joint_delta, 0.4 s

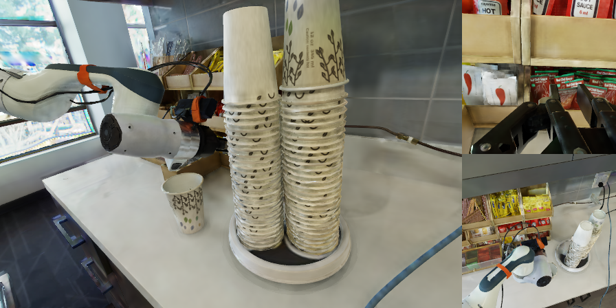R joints -104 -70 98 -135 158 133 79, 655 -102 110, 91 -9 -40, -7 -100 6, 26. Camera 201 -502 341, 67 64 -38, 65 -75 -11

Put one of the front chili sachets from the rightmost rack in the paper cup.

R539539458453431482522490
